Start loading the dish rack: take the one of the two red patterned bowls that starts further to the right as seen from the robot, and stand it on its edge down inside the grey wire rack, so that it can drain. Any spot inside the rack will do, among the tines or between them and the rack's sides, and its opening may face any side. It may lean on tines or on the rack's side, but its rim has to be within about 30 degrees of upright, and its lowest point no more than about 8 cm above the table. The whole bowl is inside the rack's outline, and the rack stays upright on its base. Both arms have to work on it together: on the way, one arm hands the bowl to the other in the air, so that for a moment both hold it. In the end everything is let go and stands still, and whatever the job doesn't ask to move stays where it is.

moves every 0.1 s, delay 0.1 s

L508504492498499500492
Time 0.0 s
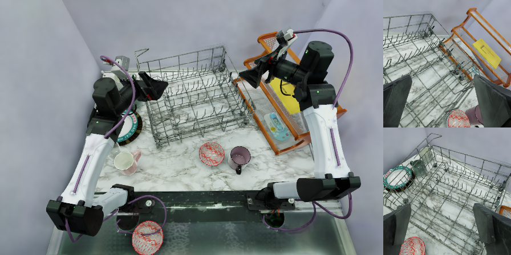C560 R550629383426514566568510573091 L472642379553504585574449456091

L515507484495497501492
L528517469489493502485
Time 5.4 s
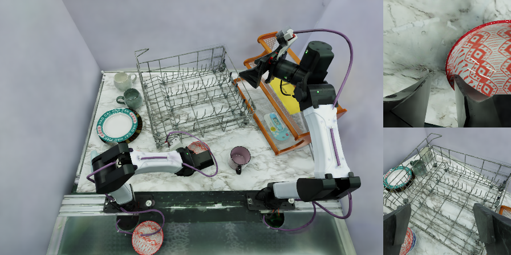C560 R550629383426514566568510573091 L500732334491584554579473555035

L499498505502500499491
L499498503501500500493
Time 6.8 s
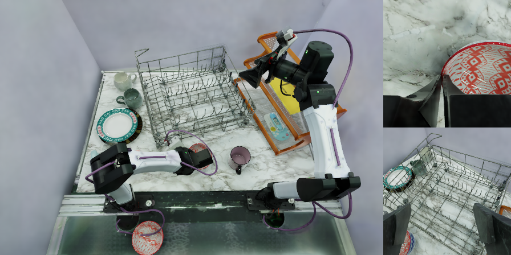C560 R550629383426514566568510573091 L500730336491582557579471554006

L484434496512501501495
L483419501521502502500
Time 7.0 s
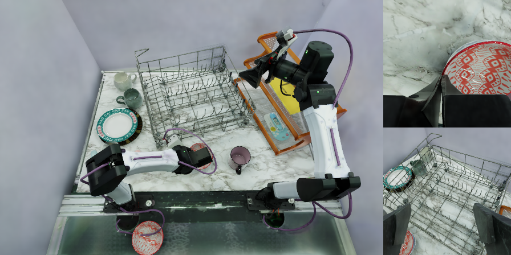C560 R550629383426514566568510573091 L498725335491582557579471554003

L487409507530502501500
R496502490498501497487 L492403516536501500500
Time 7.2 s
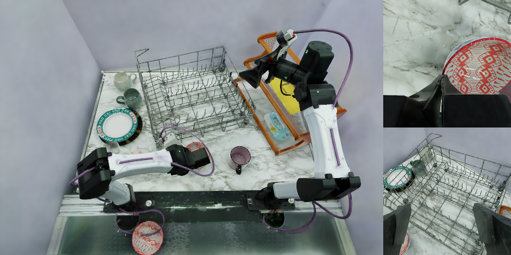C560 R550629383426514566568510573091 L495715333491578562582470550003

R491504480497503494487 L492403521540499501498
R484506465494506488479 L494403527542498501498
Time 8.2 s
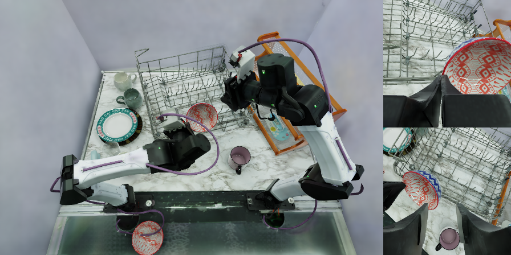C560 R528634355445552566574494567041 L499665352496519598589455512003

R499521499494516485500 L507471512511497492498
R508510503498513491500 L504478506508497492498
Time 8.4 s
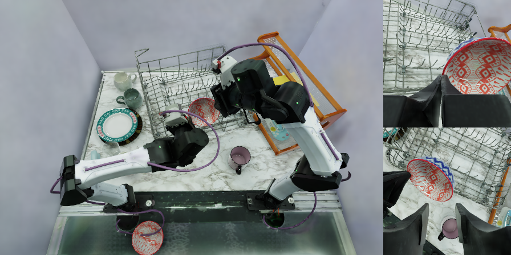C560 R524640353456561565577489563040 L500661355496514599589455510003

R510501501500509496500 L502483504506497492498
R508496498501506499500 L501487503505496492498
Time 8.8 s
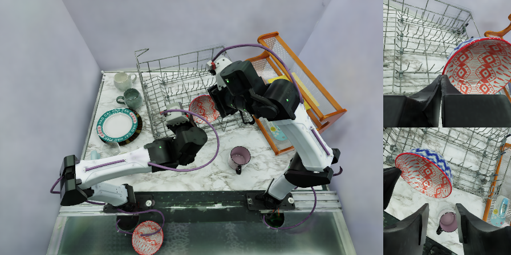C560 R525642354465565567581485556040 L501659355496510599589455509003

R501497499 L502492501502498493498
R500497499 L503494501502499494498
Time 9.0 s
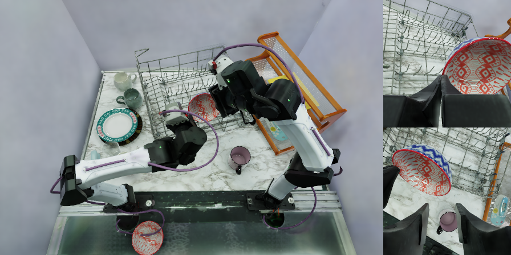C560 R526641354465565568582485555040 L500658356494509599588453510003

L503496501501500495498
L503498500501501496498
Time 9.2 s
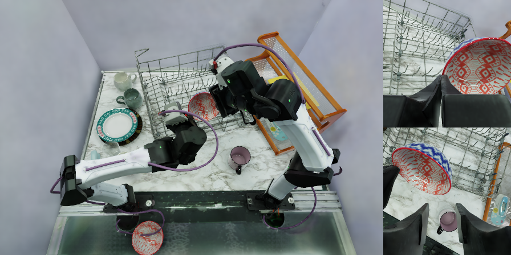C560 R526641353466564568582486555040 L500657356493508599586451510003

L502500500
L502501499
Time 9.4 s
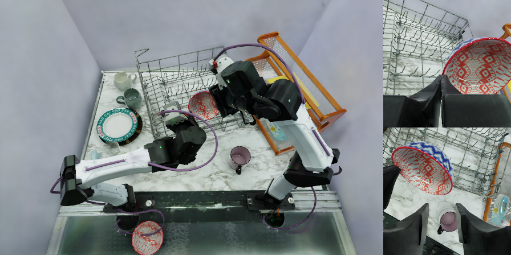C560 R526641353466564569583486554040 L501656356493508599585449510003

L501501499
hold
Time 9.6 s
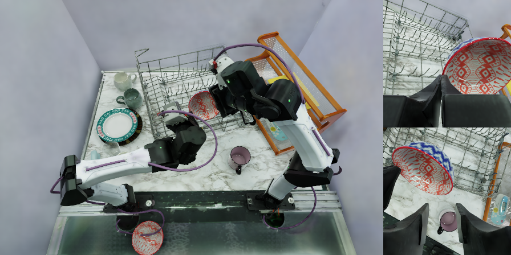C560 R526641353466564569583486554040 L501656356493507600585448510003

hold
R504504500504499500500
R508507499508499501500
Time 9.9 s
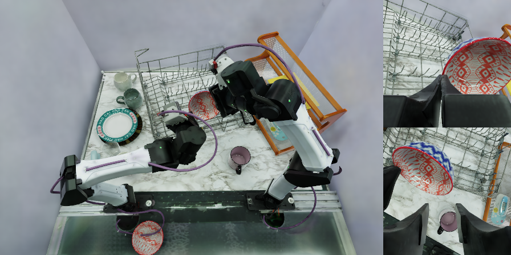C560 R526641354466564569583485554040 L501657356493507600585448510003

R510509500512499501500
R509498502517499505500
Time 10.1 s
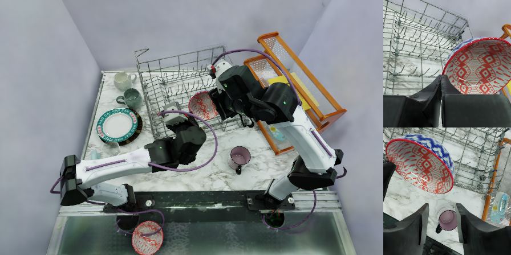C560 R527646353469566568582483554040 L501657356493508599585448510003

R503489509520499508500
R499490514520499507500
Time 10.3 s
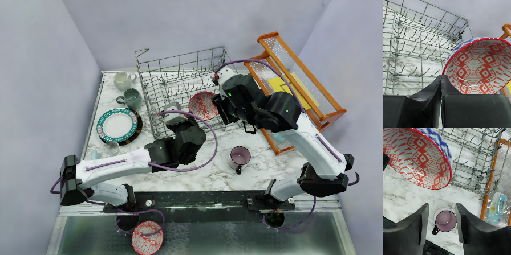C560 R530648352468562572582480554040 L501657356493508599585448510003

R494494519519499505500
R491497522518499504500
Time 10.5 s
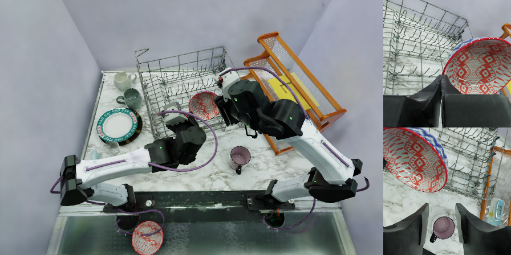C560 R530648353467557575583479552040 L501657356494508600585448509003

R489498524514499504500
R489497526511499504500
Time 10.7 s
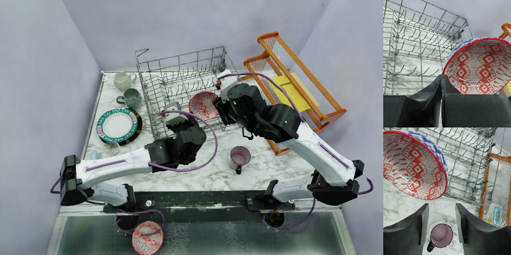C560 R529651356466551579582475551040 L501657356494508600585448509003

R490496528508500504500
R490501529506500503500
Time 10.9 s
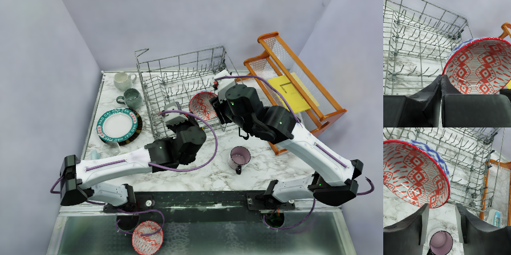C560 R527650359465547581583475550040 L501657356494508600585448509003

R488507526503498501500
R487511522502497500500
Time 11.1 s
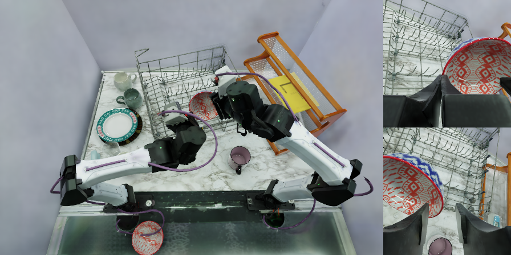C560 R526650363466544583584475548040 L501657356494508600585448509003

R490508515501496500494
R494504509501497500494
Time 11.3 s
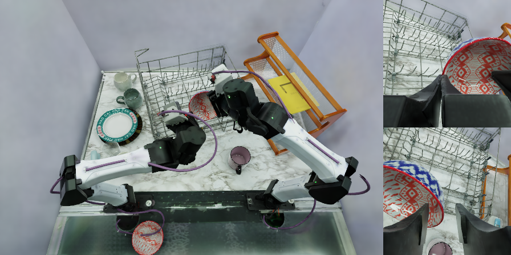C560 R525652365466544583584474548039 L501657356494508600585448509003

R496502505501497500500
R497502504
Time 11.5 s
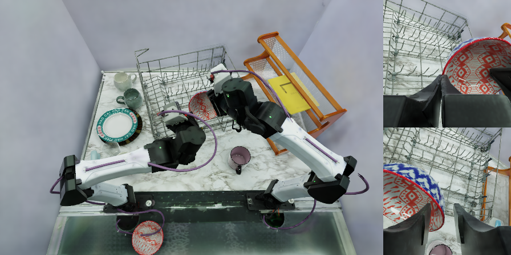C560 R524652366466544583584475548035 L501657356494508600585448509003

R497501504
R497501504
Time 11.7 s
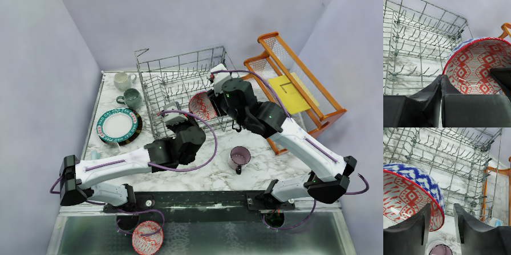C560 R524652366465544583584475549034 L501657356494508600585448509003

R498502504501498500491
R499503502501499500491
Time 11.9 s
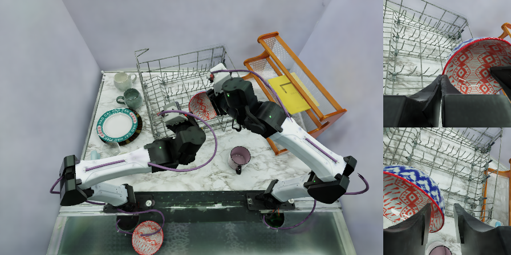C560 R524652367464543583583474549033 L501657356494508600585448509003

R499503501500499500493
hold
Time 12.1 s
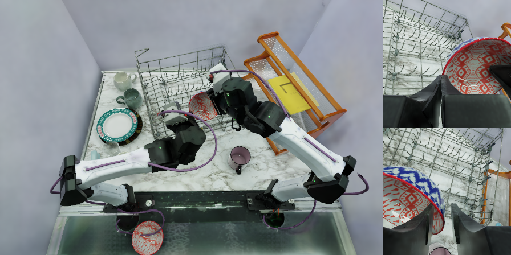C560 R524653367464543583583474550026 L501657356494508600585448509003

R500498499
R501497499
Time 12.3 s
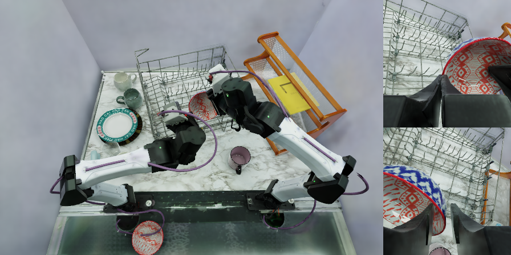C560 R523653367463544582582474550026 L501657356494508600585448509003

R501498500500501500474
R501498499500500500474
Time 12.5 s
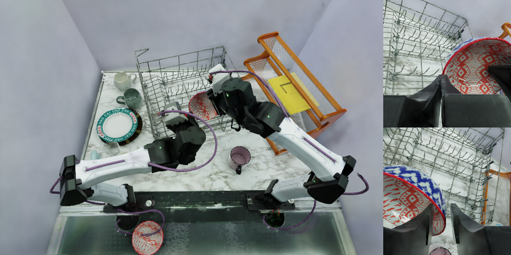C560 R523653367463544582582474550021 L501657356494508600585448509003

R501498500500500500485
R502498500501501500492
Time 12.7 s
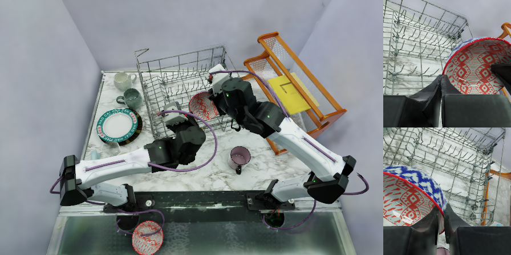C560 R523653367463544582582474551008 L501657356494508600585448509003

R502498500501501500492
R502498500501501500492
R502498500
R502498500
R502498500
R502498500
R502498500
R502498500
R502498500
R503498501
R503498501
R503498501
R502498500
R502498500
R502498500
R502499500
R502499501
R502499501
R502499501
hold
L499501500499499501538
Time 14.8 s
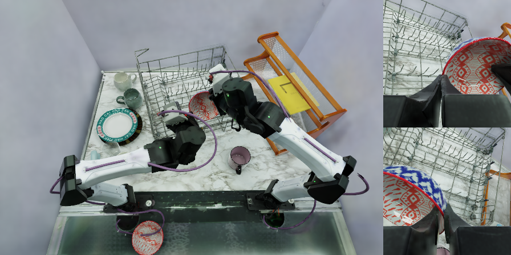C560 R523653367463543582582475551008 L501657356495508600585448509003

L499501500499499501538
R499500500500500500493 L499500500499499501531
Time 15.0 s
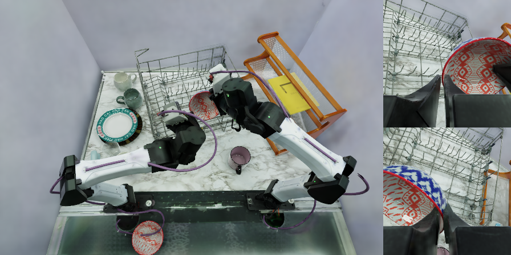C560 R524652368465543583583473549007 L501657356494508600585448509023

R494501498498497502493
R492501497498496503493
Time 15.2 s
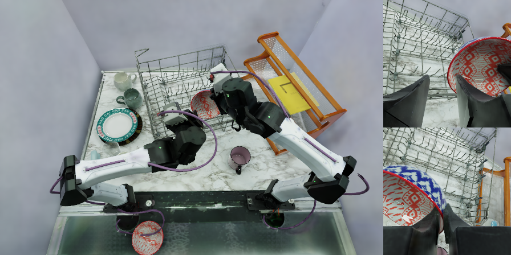C560 R525652368468542585584471546007 L500657356494508599585448510039

R492501497498496503493
R492501497498496502493 L502502501
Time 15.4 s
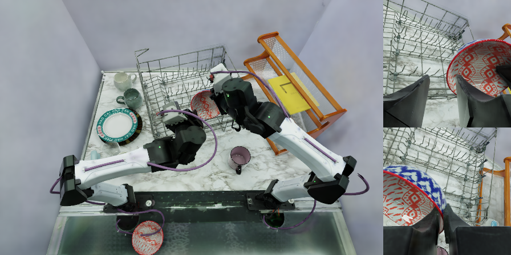C560 R525652368467543584584472547007 L500656356493508599585448510039

R494501498498497502493 L502503501
R496500498499498502493 L502503501
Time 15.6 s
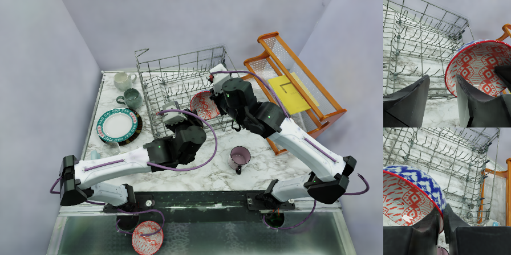C560 R524653368465543583583472549007 L500656356493508599585448510039

R497500499 L502501491
L502499481
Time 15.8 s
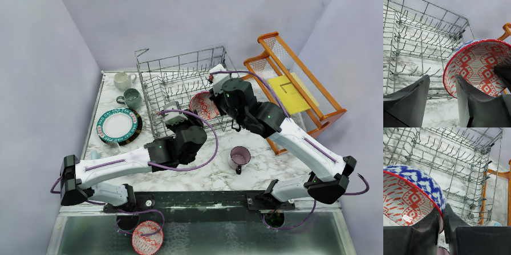C560 R524653367464543583582473550007 L500657356493509599585449510039

L492494466
L484491455
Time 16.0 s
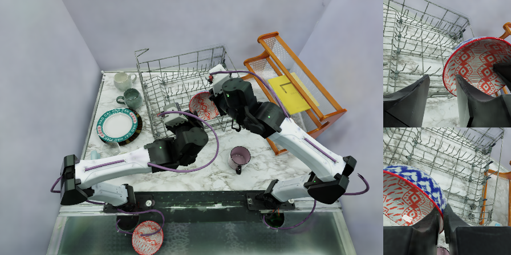C560 R524653367464544582582473550007 L501656353494509599585448510039

R498498511 L461487465
R496496522 L440486479501497502500
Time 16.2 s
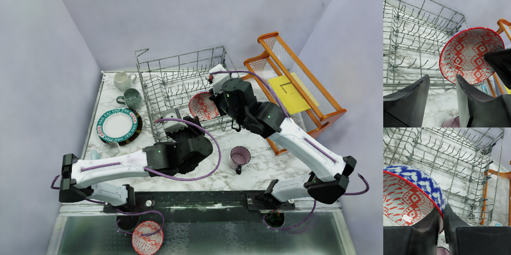C560 R524653367463544582582474550007 L501653346497509600584446508039

R497496540506496494493 L432491493501496504500
R496495554511492487493 L435489497502497503500
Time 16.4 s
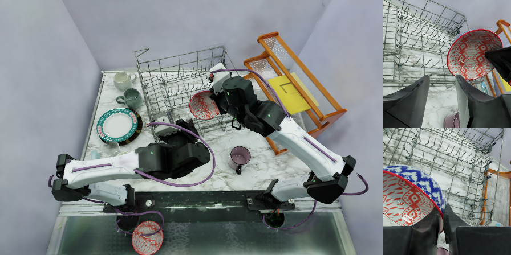C560 R524653370464544582583474550007 L494651343497510599584446508039

R498497560517486479493 L451495500502498505500
R499496561521481475493 L467502502501498508500
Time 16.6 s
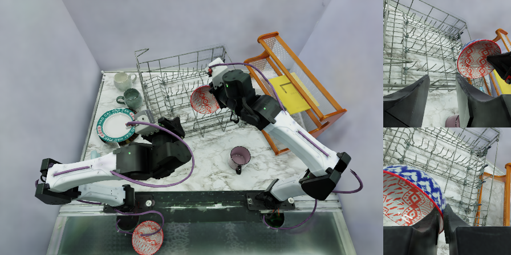C560 R525655377466544583580468550007 L484647342496509600581442508039

R500494559525478472493 L486506503500499509500
R502495558527477471493 L496508503500499508500
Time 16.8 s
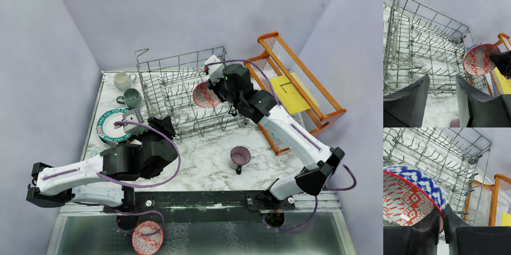C560 R527656386465542583572456553007 L478645342495508600582443509039

R503503557527476469493 L501510502499500507500
R504509559527476468493 L501510501499500505500
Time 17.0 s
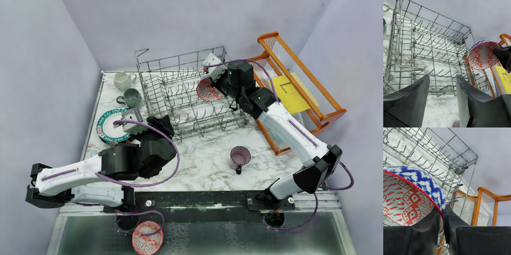C560 R529656394462537585561442553007 L478645342495508600583445509039

R506514563525477470493 L501510501499500504500
R508515566524479472493 L500509501499500504500
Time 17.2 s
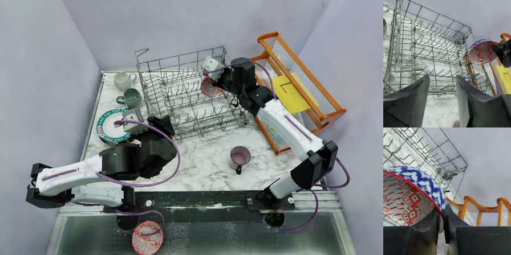C560 R532659402460535584547429552007 L478645342495508600583445509039

R507517569519483481493 L500509501500500504500
R506520569514487488493 L500507501500500503500
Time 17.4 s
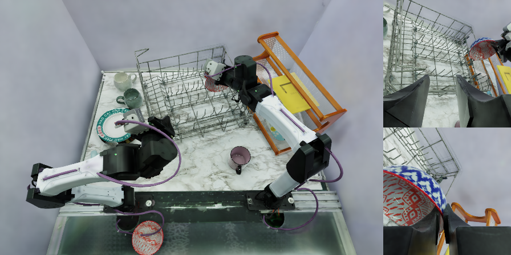C560 R535662410458534584537422550007 L478646342494508600584446509039

R501519561511490494493 L500503500
R497511553510492497493 L499497500
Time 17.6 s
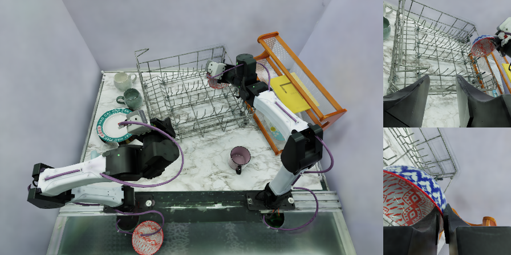C560 R539671423456536583527418550007 L478649343494508599586450509039

R492498539511493499493 L499496500
R490490530511494500493 L499496500
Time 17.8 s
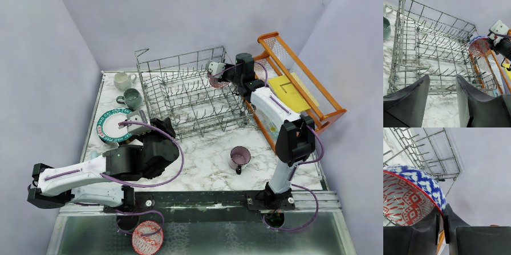C560 R540677429456537582525418551007 L478649343494508599586450509039

R490484520510495500493 L500498500
R492483513509496500493
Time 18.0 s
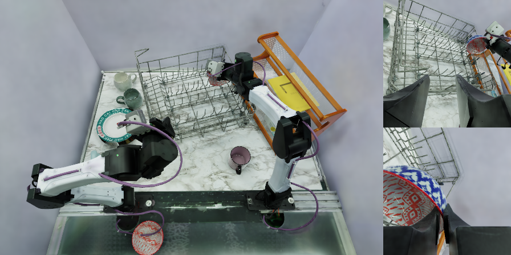C560 R539679433454535582525416549007 L478648343494508600585448509039

R494484509508497500493
R495485508507497500493
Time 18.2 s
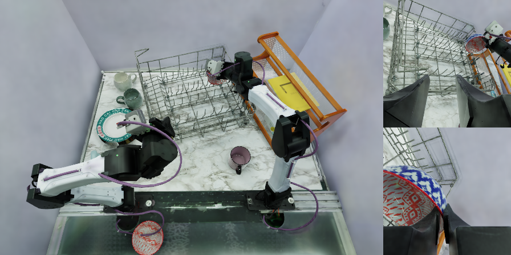C560 R538678434453533582525416548007 L478648343494508600585448509039

R495487507506497499493
R495488507506497499493
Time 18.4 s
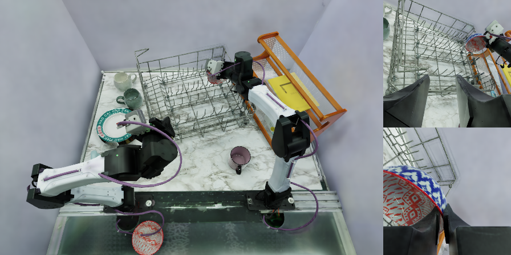C560 R538677434453532582525415547007 L478648343494508600585448509039

R496489506505498499493
R498493504504499500493
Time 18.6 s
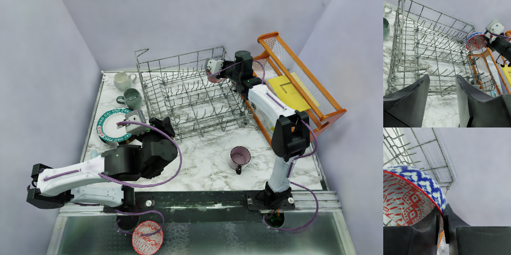C560 R537676435452531582524414546007 L478648343494508600585448509039

R499498502
hold
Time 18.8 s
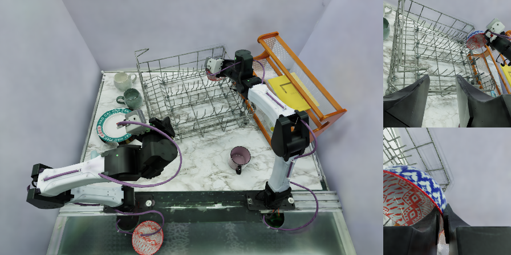C560 R537674436451528583523413544007 L478648343494508600585448509039

R500503500
R501504500
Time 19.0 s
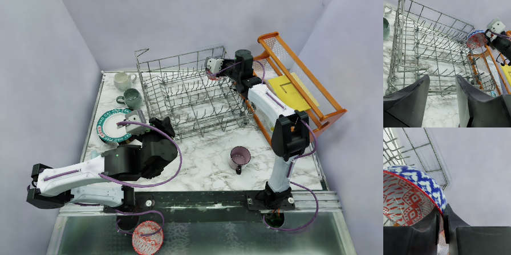C560 R537673436451528583523413543007 L478648343494508600585448509039

R500504499
R501503499
R501503499
R501503499
R500503499
R501502499
R501502499
R501502499
R501503499
R500503499
R500502500
R501502500
R500502499
R501513500498499500493
R501523500497499500493
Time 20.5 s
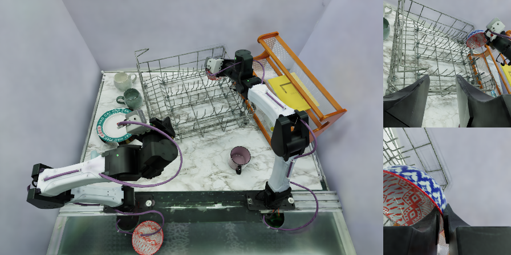C560 R537674436451528583523413543007 L478648343494508600585448509039

R501534500496498501493
R501539501496498501493
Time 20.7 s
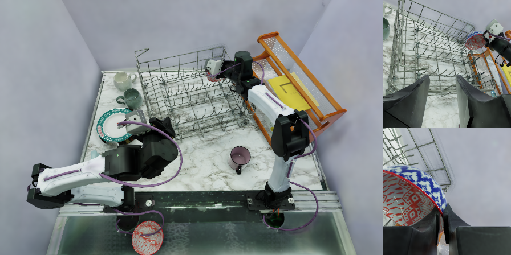C560 R537677436451530582523414545007 L478648343494508600585448509039

R500539503498498502493
R499538503
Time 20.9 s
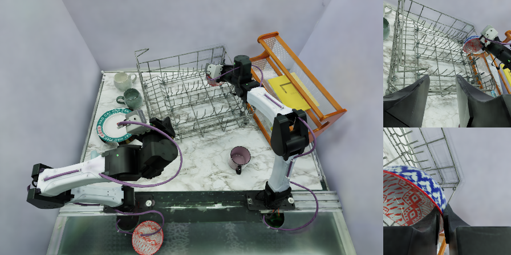C560 R538684435451533581522415548007 L478648343494508600585448509039

R498536503500498502493
R497534503
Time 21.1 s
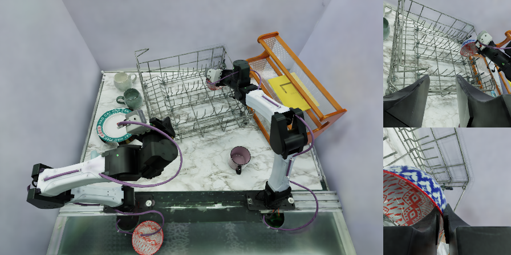C560 R538691435451534580521416549007 L478648343494508600585448509039

R497532505498499502493
R497531506497499501493
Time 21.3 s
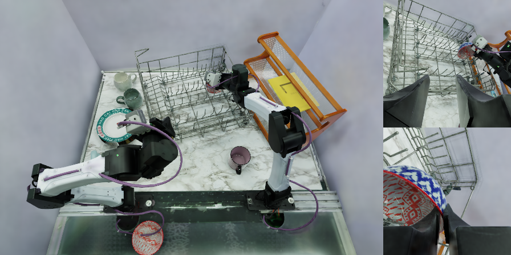C560 R538697435451535579521416550007 L478648343494508600585448509039

R497526507495499501493
R497522507494500500493
